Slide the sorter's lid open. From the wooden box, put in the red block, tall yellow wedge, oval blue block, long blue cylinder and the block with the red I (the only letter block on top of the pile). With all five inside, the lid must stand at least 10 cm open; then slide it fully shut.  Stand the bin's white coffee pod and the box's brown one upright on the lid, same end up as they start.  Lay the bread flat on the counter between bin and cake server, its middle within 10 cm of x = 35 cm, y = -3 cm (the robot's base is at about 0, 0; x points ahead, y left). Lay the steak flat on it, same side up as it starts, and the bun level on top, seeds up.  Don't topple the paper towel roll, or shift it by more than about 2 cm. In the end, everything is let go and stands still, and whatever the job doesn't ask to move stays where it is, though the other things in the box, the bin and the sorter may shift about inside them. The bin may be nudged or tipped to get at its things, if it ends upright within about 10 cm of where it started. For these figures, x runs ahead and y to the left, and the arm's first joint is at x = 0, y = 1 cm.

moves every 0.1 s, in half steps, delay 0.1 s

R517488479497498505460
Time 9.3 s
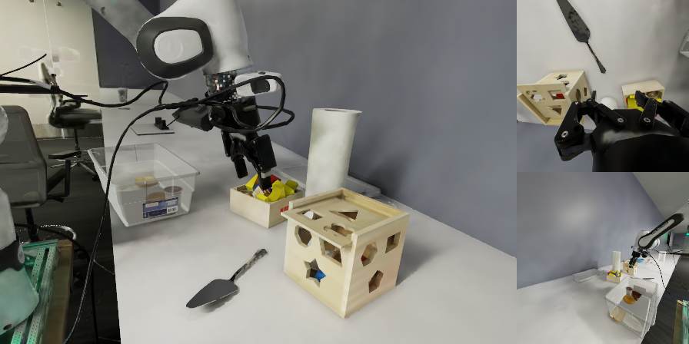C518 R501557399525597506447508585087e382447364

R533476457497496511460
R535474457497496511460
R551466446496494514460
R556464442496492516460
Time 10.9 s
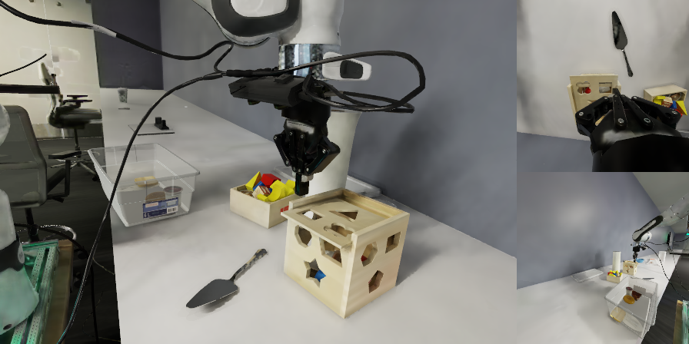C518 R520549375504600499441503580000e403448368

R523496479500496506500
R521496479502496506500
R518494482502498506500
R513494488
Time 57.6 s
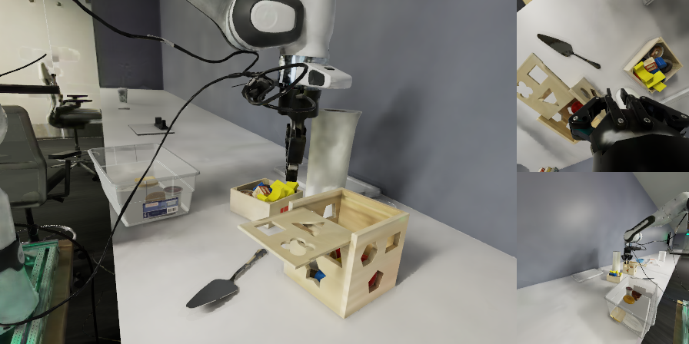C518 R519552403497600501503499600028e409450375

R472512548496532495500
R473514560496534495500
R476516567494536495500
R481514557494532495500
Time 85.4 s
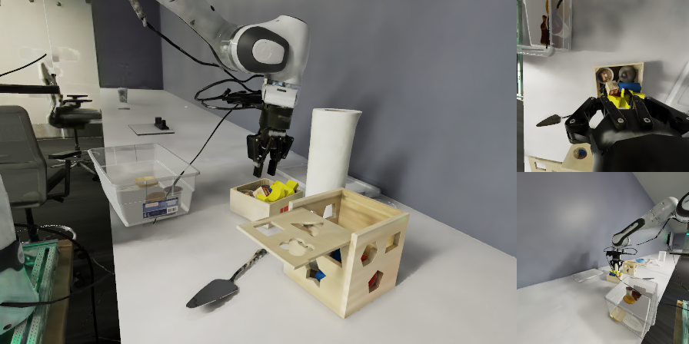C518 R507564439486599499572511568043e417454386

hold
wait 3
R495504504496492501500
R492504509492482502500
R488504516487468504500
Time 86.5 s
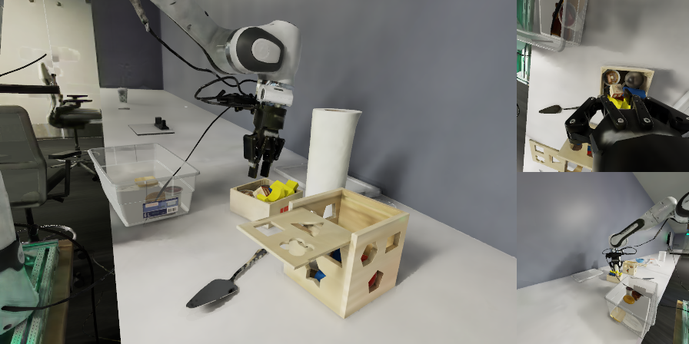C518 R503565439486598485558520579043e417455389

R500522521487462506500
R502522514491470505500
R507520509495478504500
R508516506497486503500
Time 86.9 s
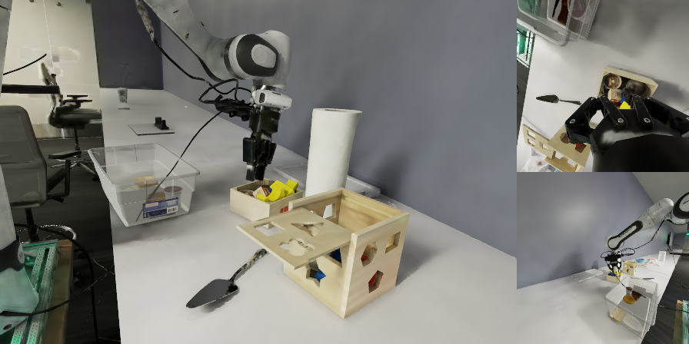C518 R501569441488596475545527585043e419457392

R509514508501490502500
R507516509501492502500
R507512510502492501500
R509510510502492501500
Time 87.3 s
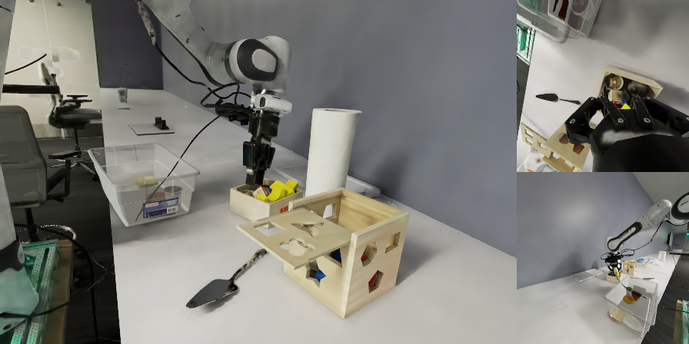C518 R501571440487596473543529585043e420458393

R510506512502492501500
R510504512504492501500
R510502512504492501500
R510502512504492501500
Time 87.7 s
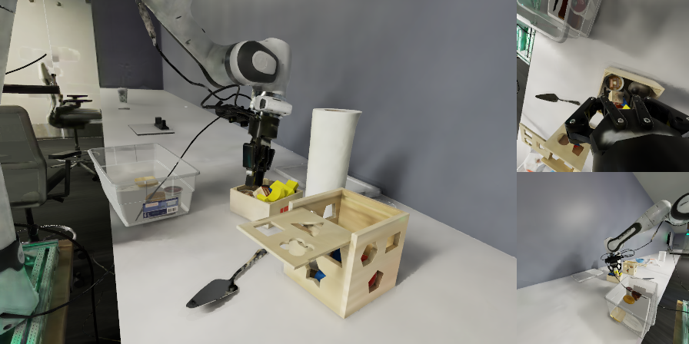C518 R501572440487595473542530586043e420458393

R510502512504494499500
R509502510
R504502507
R502500506
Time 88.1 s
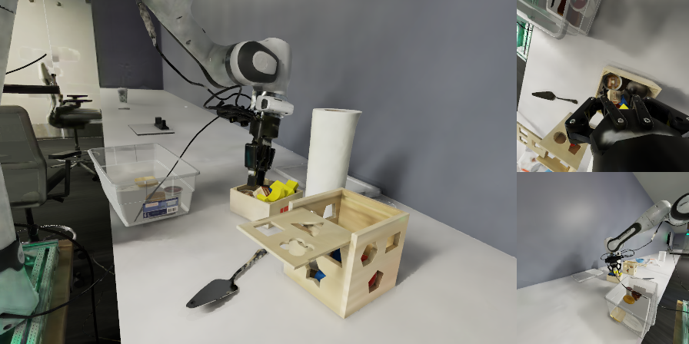C518 R502572441488596474540529587043e420458394

hold
hold
hold
hold
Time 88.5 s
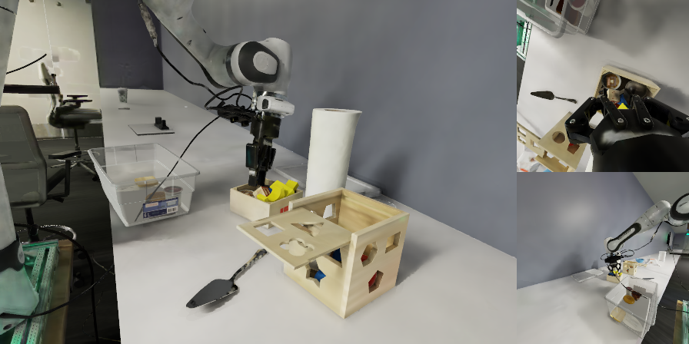C518 R502572441489596474539528587043e421458394

hold
R496506501
R498510499
R497514497
R497516497
R496518495
R494518493
R493518491
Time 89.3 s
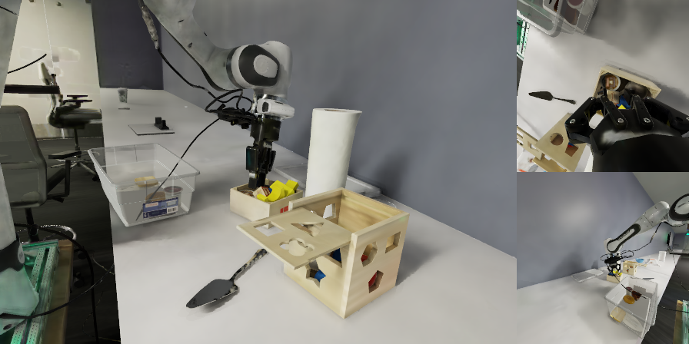C518 R502574442488596474539528588043e421459394

R493518490
R492518488
R492518488
R494516487
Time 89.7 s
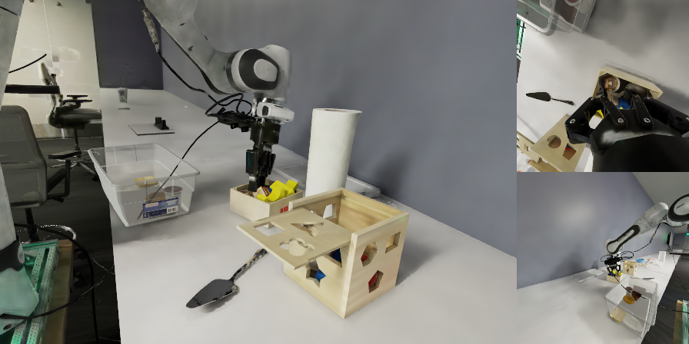C518 R502576442488596474539529588043e422459395

R494512487
R494508487
R496506487
R496506487
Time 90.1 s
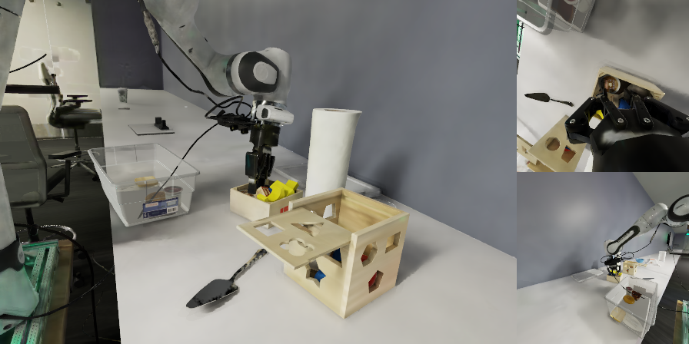C518 R502577442488596474539529588043e422460395

R496506487
R495504489
R496500493
R494496495
R495494497
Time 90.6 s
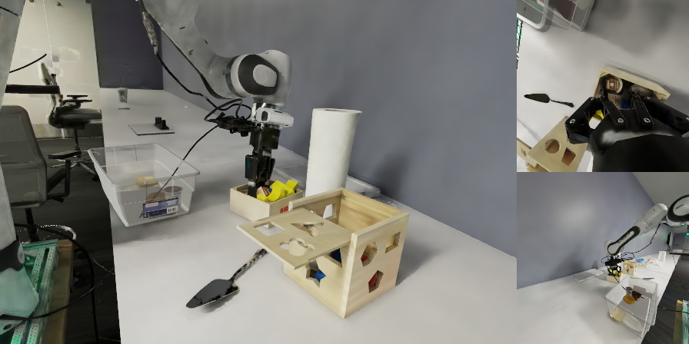C518 R502579440488596474539529587043e422460395

R496494499
R496494499
R498494499
hold
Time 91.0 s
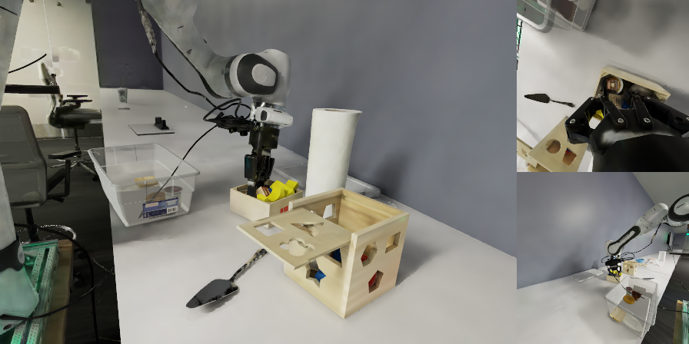C518 R502578440488596474539528588043e422459394

hold
hold
hold
hold
R500502500499500502460
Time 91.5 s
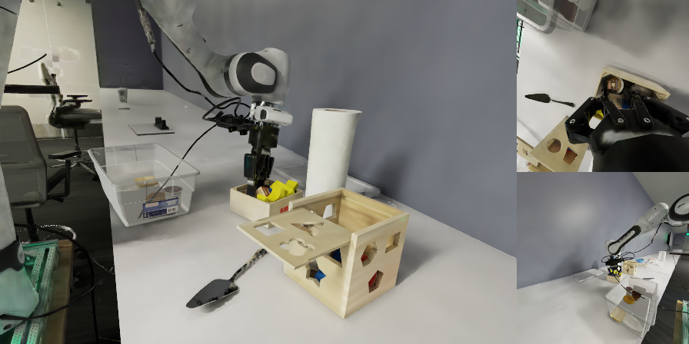C518 R501578440489596474539528588043e421459394

R501502502499500502460
R501502502499500502460
R501502502499500502468
R501502502499500502468
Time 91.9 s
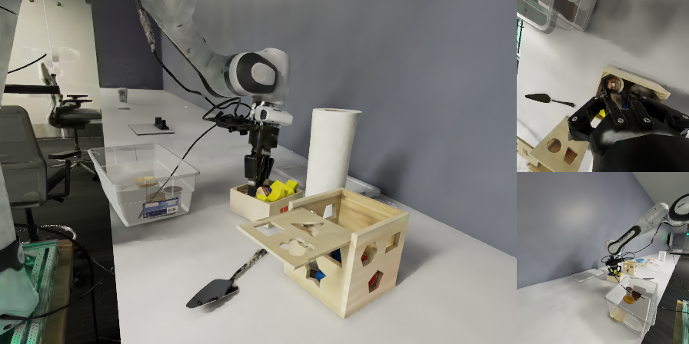C518 R501578440488596474539528588032e421459394

R501502502499500502468
hold
hold
hold
hold
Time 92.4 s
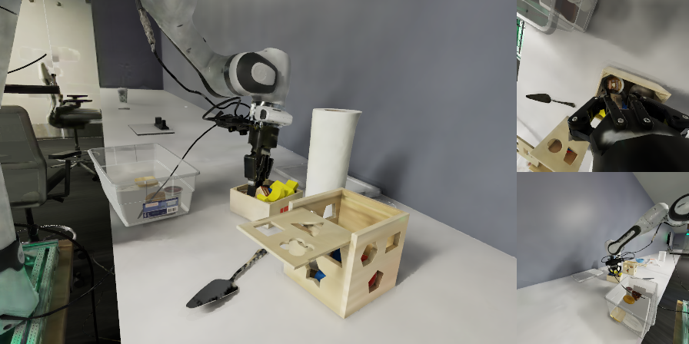C518 R501578440488596474539529587032e422459394

hold
hold
hold
hold
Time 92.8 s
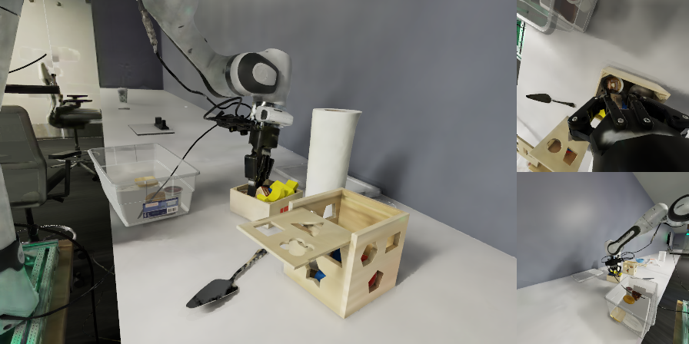C518 R501578440487596474539529587032e422459395

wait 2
R498488499
R494474495
R492460494
R488446493
R488422493
R488402493
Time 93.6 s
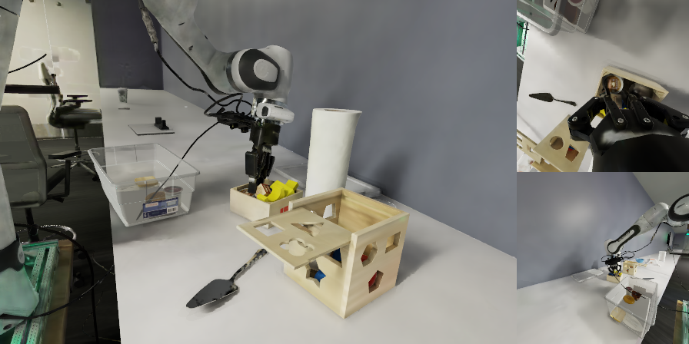C518 R501575440487595473540530587032e421459394

R491390490
R492386488504496499490
R499396469506492498490
R507408450508490498490
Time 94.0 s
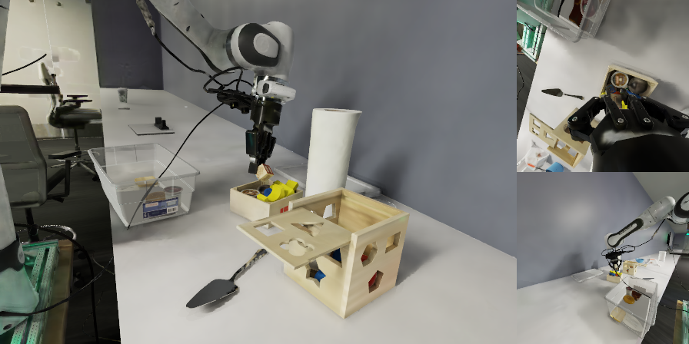C518 R501563439487596473540530587032e418456391

R513426428510488497490
R517440414510486497490
R516450404510486497490
R505466422508488500490
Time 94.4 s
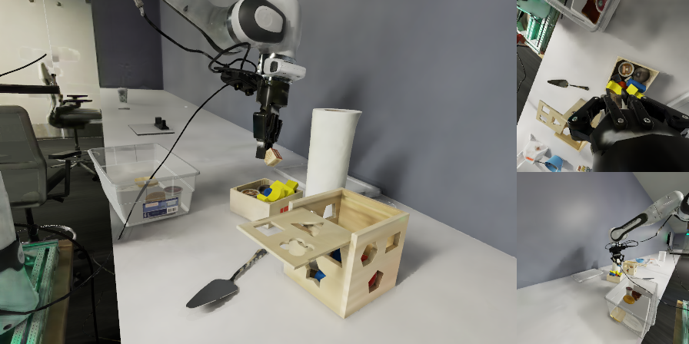C518 R506550431490597477536525590032e414453386

R503468424510488497490
R506468426510486497490
R510466418512484497490
R507472431511486495490
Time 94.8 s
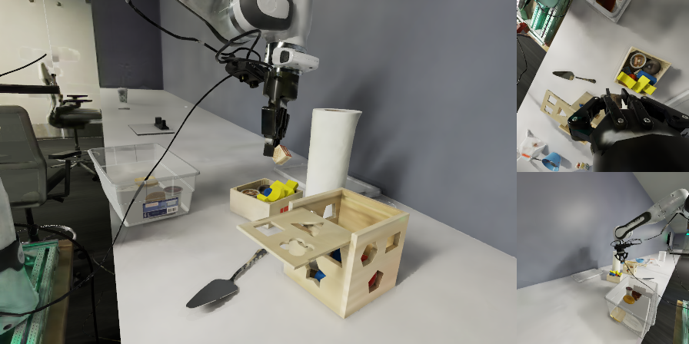C518 R510546419490597479531523592032e411451382

R513474430513486494490
R519476430513484494490
R525476422515484494490
R521480436513486494490
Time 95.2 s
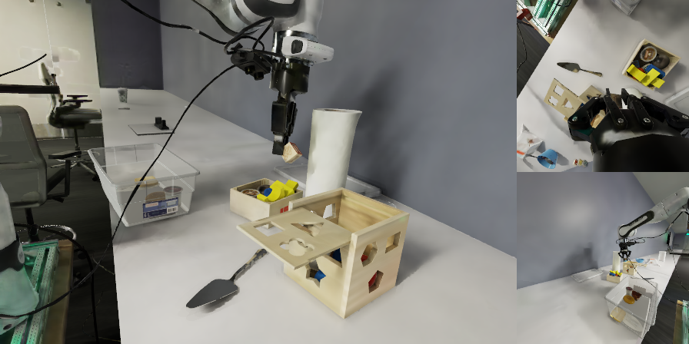C518 R514542409492598482526519595032e409450378

R527482436513486494490
R536484436512486492490
R545484431512484492490
R540484443510486493490
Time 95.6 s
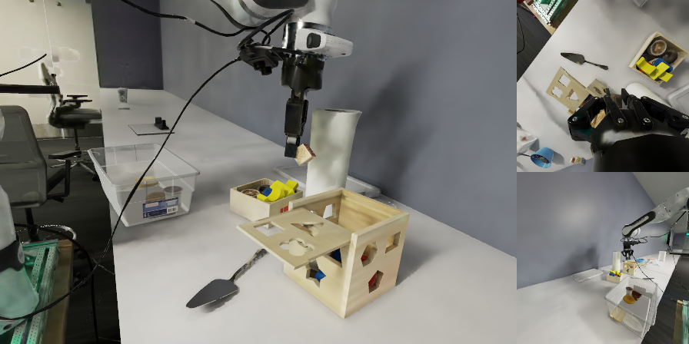C518 R519540398493599487521514597032e409450376

R549486444511486495490
R559490446511486495490
R572496440512484492490
R565500450509488493490
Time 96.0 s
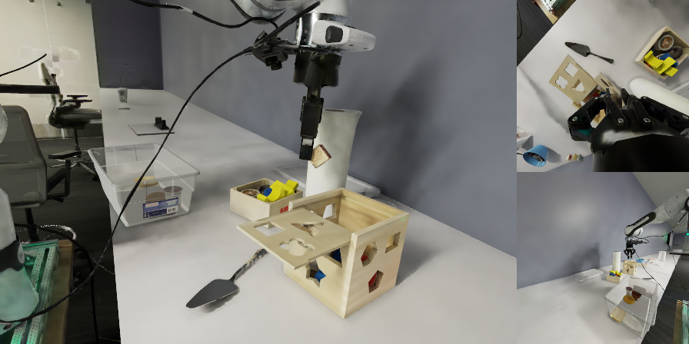C518 R524538389495600492515509598032e411450374

R568504447509488493490
R572506446509486493490
R572506448509486493490
R565520452507488494490
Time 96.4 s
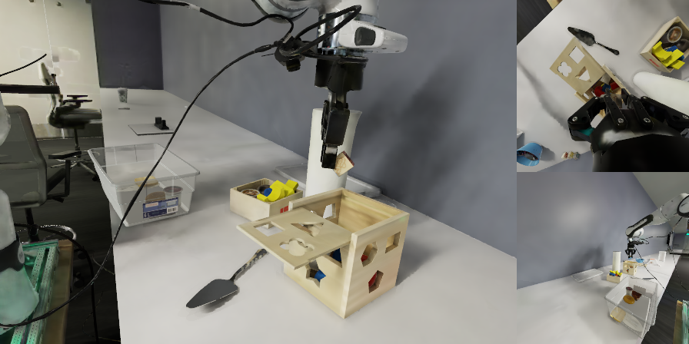C518 R531538382496600496511504599032e415452374

R557534461505490494490
R543560475503492495490
R531578485501494496490
R521588492501496496490
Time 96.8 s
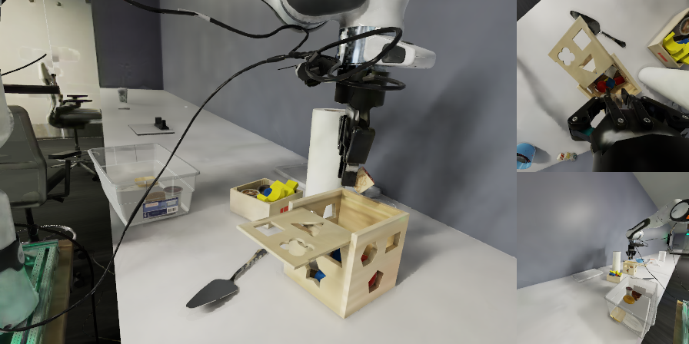C518 R539545375497600499506501600032e423455374

R513572494501496496490
R505566494500496494490
R502554493500496494490
R498548494500498494490
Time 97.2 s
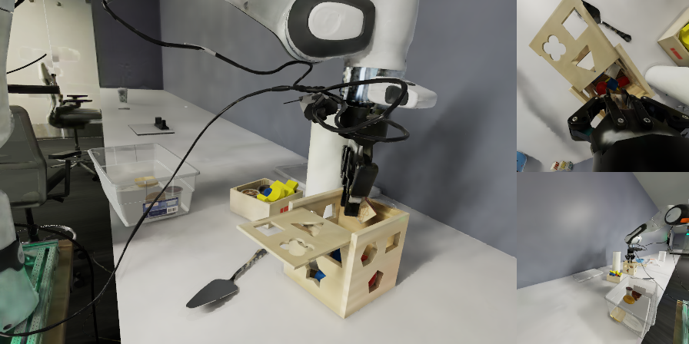C518 R541557375497600499505501600032e428458375

R497540497500498494490
R499534496500498494490
R499528496500498494490
R499522498500498494490
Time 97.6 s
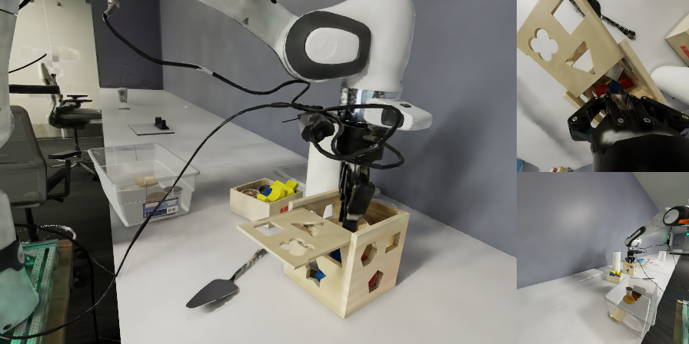C518 R541564375497600499506502600032e429459376

R499520498500496494490
R499516498503496495490
R498516499503496495490
R499516498500498494490
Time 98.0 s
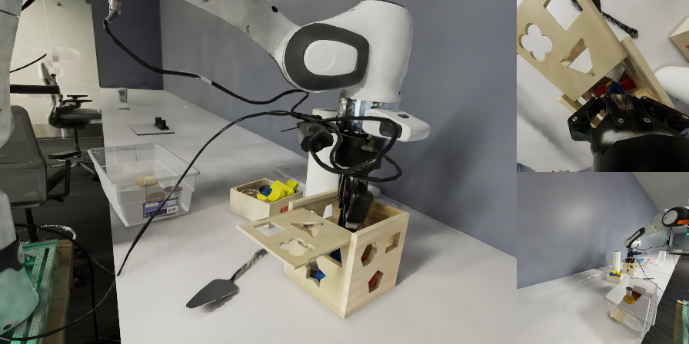C518 R541567375497600499505501600032e430460376

R499510498500498494490
R499506498500498494490
R499500498500498494490
R499498498500498494490
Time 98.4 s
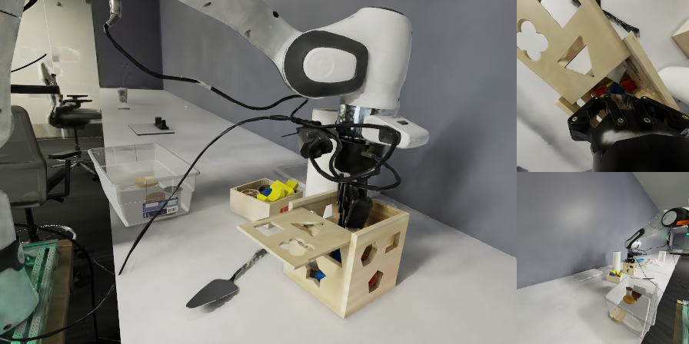C518 R541569375497600499505501600032e431460376

R498498499500498494490
R498498499500498494490
R496496499
R494494500
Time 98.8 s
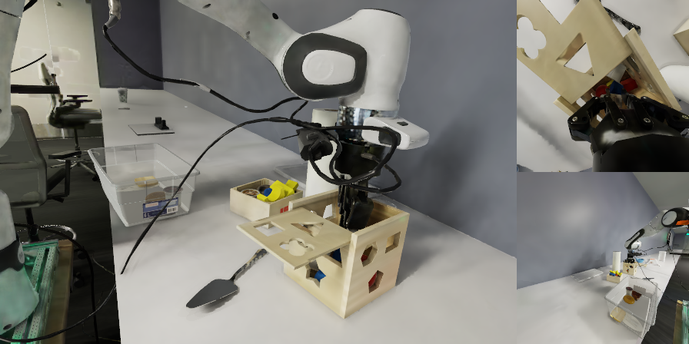C518 R542570374498600499505501600031e431460376

R492492500
R492490502
R494492502
R496496501
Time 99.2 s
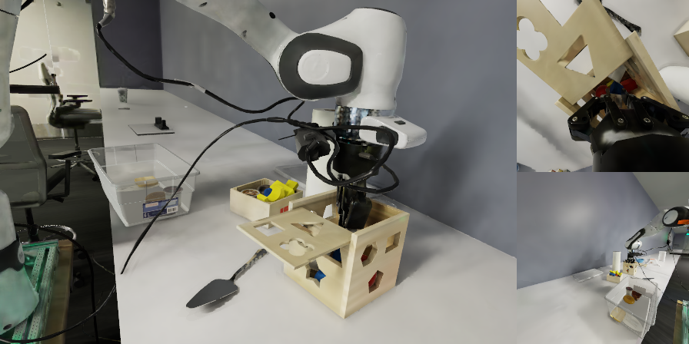C518 R541569374499600499505501600031e430459376

hold
hold
R504504499
R504504499
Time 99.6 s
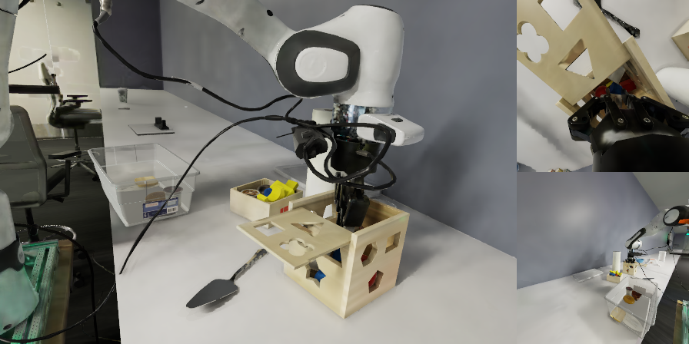C518 R540568375499600499505501600031e429459376

R504502499
R504502499
R504502499
R504502499
R504502499
R504502499
R504502499
R504502499
R504502499
R504502499
R504500499
R504500499
R504498499
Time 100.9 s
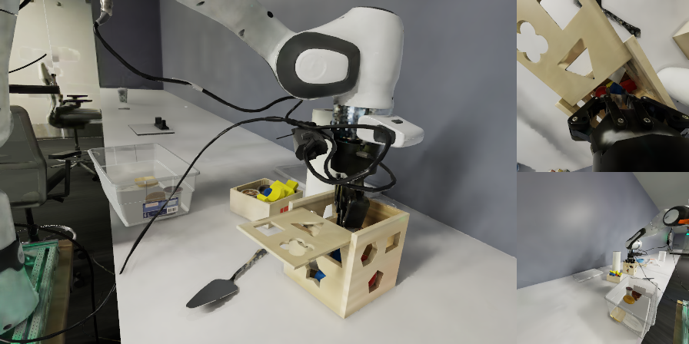C518 R540569375499600499505501600031e429459376

R504498499
R504498499500500500514
R502500499500500500507
R500500500501500502507
hold
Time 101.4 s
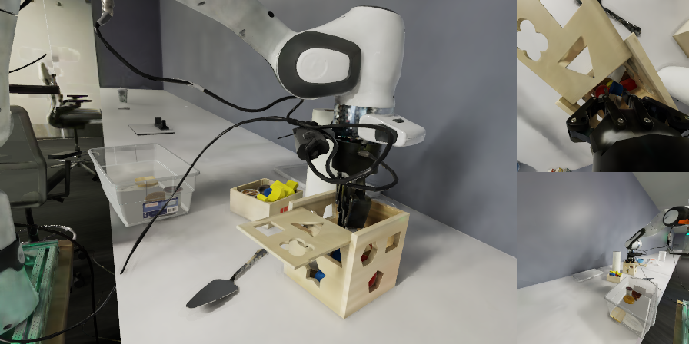C518 R541569375500600499505501600038e429459376

hold
hold
hold
R496498499
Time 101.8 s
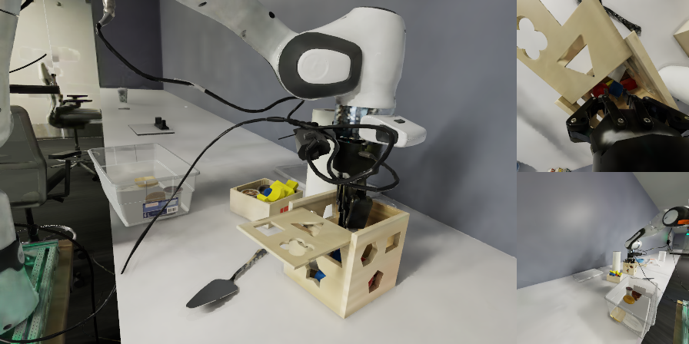C518 R541569375500600499505501600038e430459376

R496498499
hold
R498464501
R500430500
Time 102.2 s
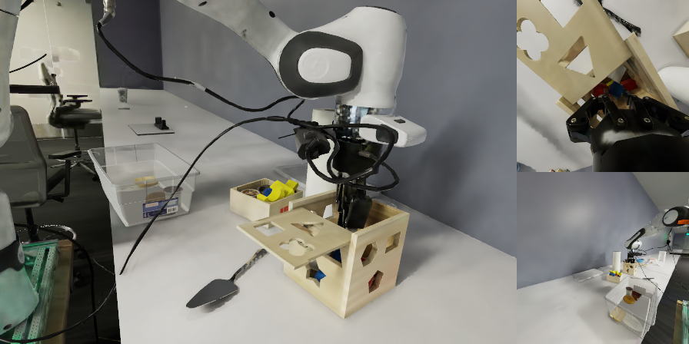C518 R541569374499600499505501600038e429459376

R501388502
R497356503
R486374510499496496500
R476402517496492495500
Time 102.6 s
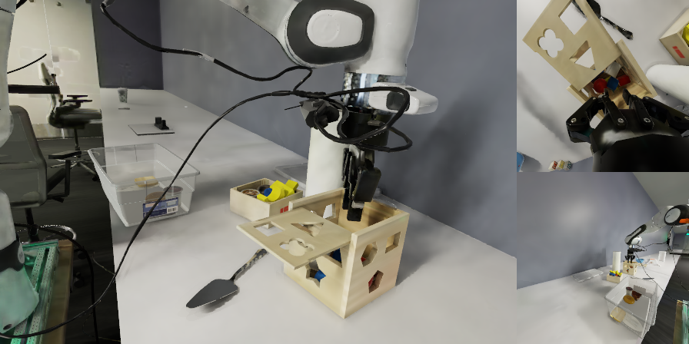C518 R542555375498600500504500600038e427458376

R460452541493486491500
R447488561491480492500
R433510578491476490500
R445514562493482490500
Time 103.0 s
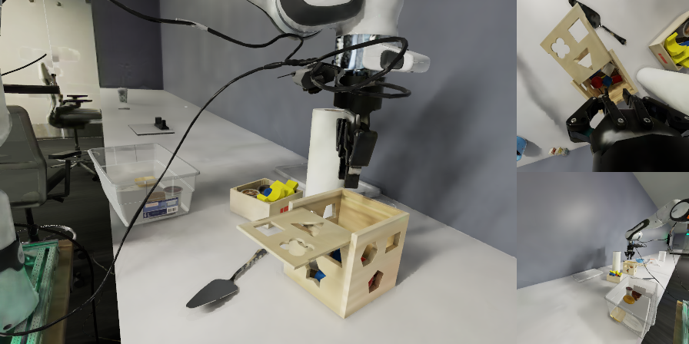C518 R539545381501600498497502600038e421455375

R442516560492482488500
R439514561494482485500
R433516569493480483500
R441512556494484485500
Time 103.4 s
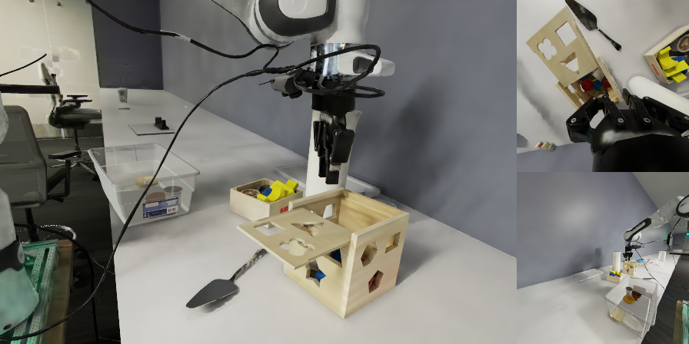C518 R533548390504600495485506599038e416452376

R440512559494484485500
R441512563493482483500
R437514572495480483500
R448510557496484485500
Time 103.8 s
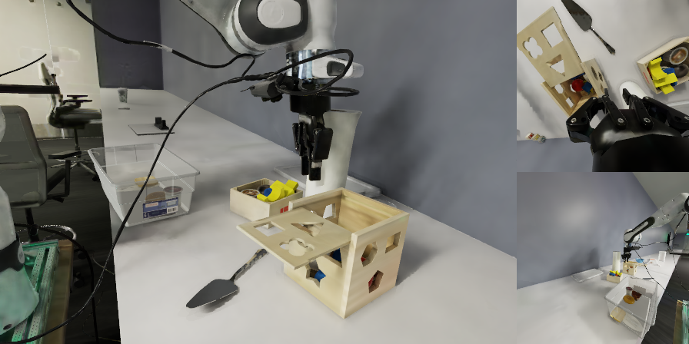C518 R527550400509599492476510596038e410450375

R446512559496484485500
R447512563496482485500
R442514575495478483500
R451512560498484486500
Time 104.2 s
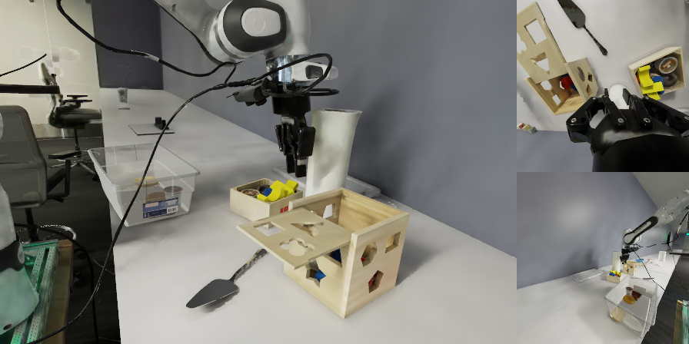C518 R521552409514599490466514593038e406449376

R450512564498484484500
R452512566496482485500
R449514575495478483500
R455512561498484486500
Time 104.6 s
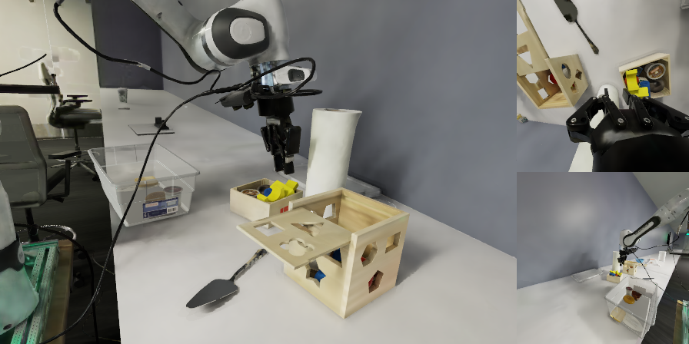C518 R516555419520597489458518589038e404449376

R454516563498482486500
R455516561498482484500
R456518563498480484500
R455518561498482486500
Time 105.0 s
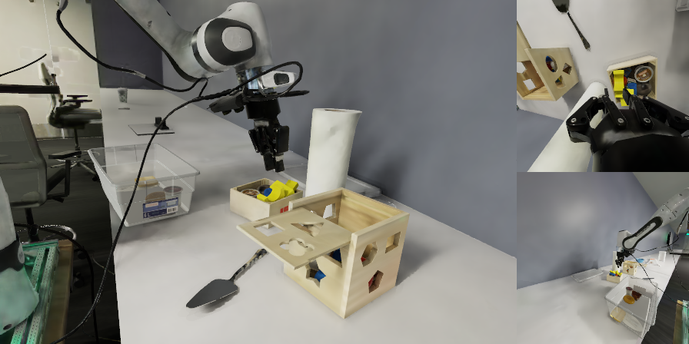C518 R512557428524596488451522584038e403449378

R461518551499484488500
R468518540501488487500
R471518531501490489500
R474518526502492491500
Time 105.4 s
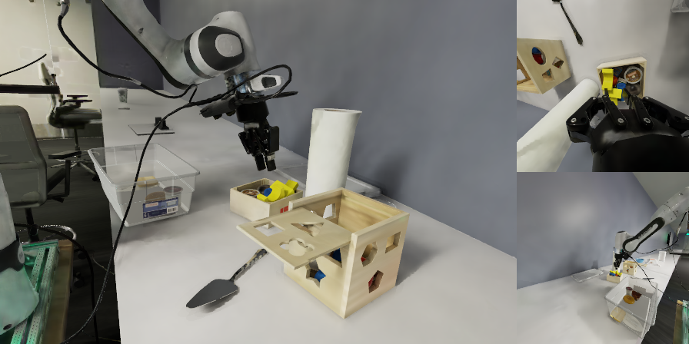C518 R508560436529595488444527579038e402449379

R478516525502492491500
R480516524502494493500
R480516524502494493500
R481516526502494493500
